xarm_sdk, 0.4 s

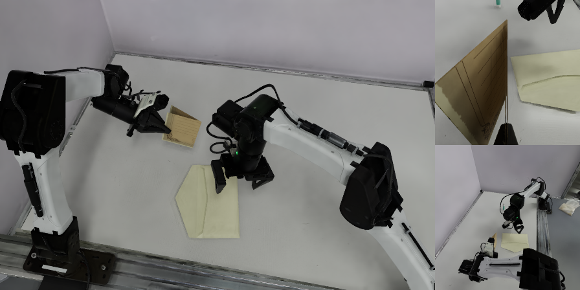R 228 39 94, -18 16 -97, -39 90 22, 92. L 359 249 116, 1 -85 -52, -100 -1 -1, 1. Camera -215 9 863, 59 10 -80, 16 -99 0
right.set_servo_cartesian([228.1, 38.7, 94.1, 167.5, -5.5, -155.3])
right.set_gripper_position(843)
left.set_servo_cartesian([359.3, 248.7, 116.0, -179.1, -58.4, -90.1])
left.set_gripper_position(10)

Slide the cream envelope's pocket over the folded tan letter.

right.set_servo_cartesian([235.6, 62.7, 56.6, 179.1, 5.4, -169.9])
right.set_gripper_position(848)
left.set_servo_cartesian([359.1, 244.3, 122.7, -179.0, -61.0, -90.2])
left.set_gripper_position(0)
